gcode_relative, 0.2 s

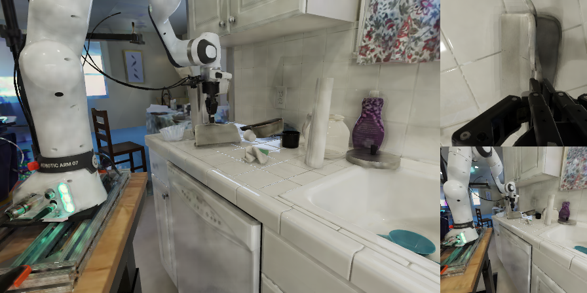R 405 416 114, -2 -2 -100, -12 99 -2, 9. Camera 288 -620 284, 14 95 -27, 99 -15 -3

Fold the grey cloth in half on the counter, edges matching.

G91 G1 X-1.6 Y15.2 Z-16.8 A0.0 B0.0 C0.0 S0.5
